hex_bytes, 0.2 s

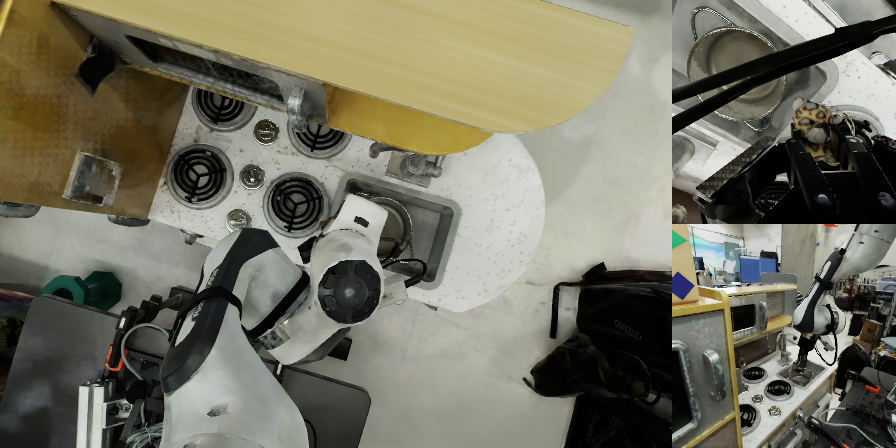R 1 801 13, -4 98 19, -95 2 -32, 27. Camera 887, 0 100 4, 100 0 0

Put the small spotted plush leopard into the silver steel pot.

87E6338478017D7804FFE
